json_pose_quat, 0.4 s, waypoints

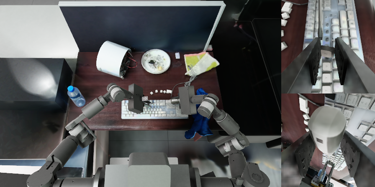R 488 -190 102, 32 44 -84, -91 -9 -39, 32. L 478 -27 74, 1 -65 -76, -100 0 0, 17. Camera 24 20 1209, 42 0 -91, 0 -100 0
{"right": {"position": [0.488, -0.190, 0.102], "rotation": [0.281, -0.740, 0.611, 0.018], "gripper": 0.032}, "left": {"position": [0.478, -0.027, 0.074], "rotation": [0.242, 0.665, -0.663, 0.246], "gripper": 0.017}}

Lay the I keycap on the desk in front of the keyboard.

{"right": {"gripper": 0.000}, "left": {"position": [0.411, -0.027, 0.067], "rotation": [0.184, 0.662, -0.687, 0.239], "gripper": 0.012}}
